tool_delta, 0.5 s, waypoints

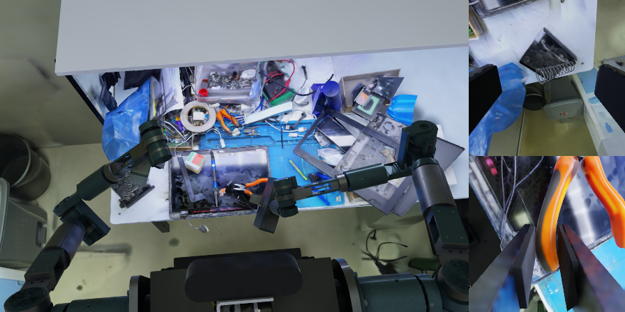R 76 1250 320, -18 93 33, 32 -26 91, 16. L -273 1109 383, -26 97 -1, -17 -5 -98, 73. Camera 1297, -1 94 35, 100 1 0

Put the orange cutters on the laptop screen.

R496499514500499500484 L500500500500500500499
